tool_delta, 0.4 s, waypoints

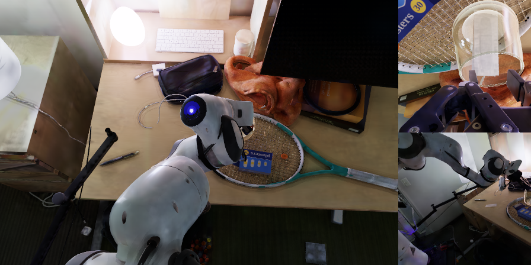R 141 841 422, 46 81 36, -61 0 79, 42. Camera 967, 0 92 40, 100 0 0

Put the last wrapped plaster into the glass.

R518504453500523503499
